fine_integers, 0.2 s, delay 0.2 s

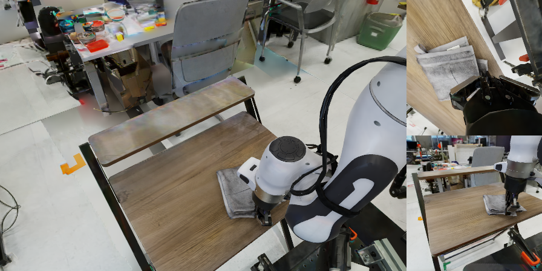R 465 71 24, 9 -4 -100, -87 48 -9, 9. Camera 219 407 775, 59 -35 -73, -50 -86 0
46494,7117,2353,-15674,26542,-1149,938

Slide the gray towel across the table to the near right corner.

45656,-452,2751,-16870,25952,-1036,10
